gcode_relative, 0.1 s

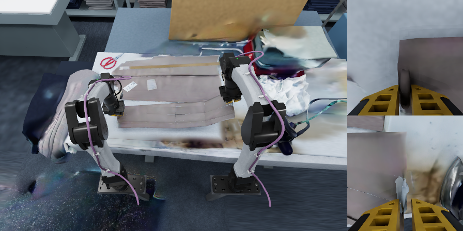R 350 -248 146, 3 -26 -97, 10 -96 26, 8. L 334 307 41, 2 1 -100, 4 -100 -1, 8. Camera -118 7 880, 47 2 -88, 1 -100 -2

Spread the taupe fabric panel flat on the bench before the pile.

T1 G91 G1 X-5.9 Y1.1 Z-16.5 A2.4 B0.2 C-1.5 S0.0
T2 G91 G1 X1.9 Y6.4 Z-0.6 A0.1 B0.1 C-0.8 S0.0
